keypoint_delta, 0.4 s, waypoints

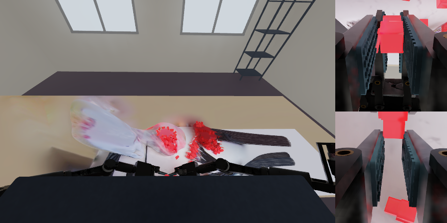R 34 824 192, -73 68 -1, -1 0 100, 13. L -7 807 192, 84 54 -3, 3 2 100, 18. Base. Camera 893, 1 72 70, 100 -2 0

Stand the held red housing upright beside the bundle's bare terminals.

R500500500500500476500500524 L500500500500500495500500504 B500500500
